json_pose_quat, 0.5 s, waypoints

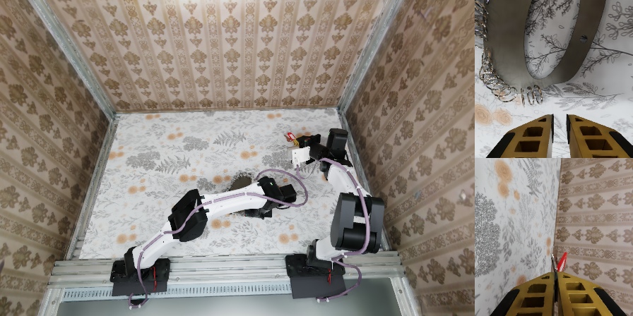R 415 -273 180, 74 52 -43, 45 10 89, 2. L 192 -95 49, 20 20 -96, -5 -98 -21, 12. Camera -148 -39 973, 53 -1 -85, -3 -100 -1
{"right": {"position": [0.415, -0.273, 0.180], "rotation": [0.203, 0.456, 0.712, 0.493], "gripper": 0.002}, "left": {"position": [0.192, -0.095, 0.049], "rotation": [0.104, -0.989, 0.033, -0.097], "gripper": 0.012}}

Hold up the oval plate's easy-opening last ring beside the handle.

{"right": {"position": [0.404, -0.291, 0.203], "rotation": [0.324, 0.370, 0.715, 0.496], "gripper": 0.000}, "left": {"position": [0.192, -0.076, 0.050], "rotation": [0.149, -0.983, 0.028, -0.099], "gripper": 0.011}}
